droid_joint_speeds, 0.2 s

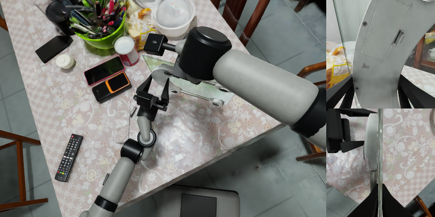R joints -83 5 -65 -74 32 67 -45, 510 95 294, 18 19 -96, 96 -24 14, 4. L joints 12 37 -12 -114 21 -14 5, 533 182 180, 96 -25 14, -24 -97 -5, 52. Camera 240 70 809, 29 14 -95, 11 -99 -11

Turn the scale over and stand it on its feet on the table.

[0.03, 0.00, 0.00, -0.03, 0.01, 0.02, 0.05, 1.00, 0.07, -0.09, 0.08, -0.03, -0.04, 0.02, -0.08, 0.16]
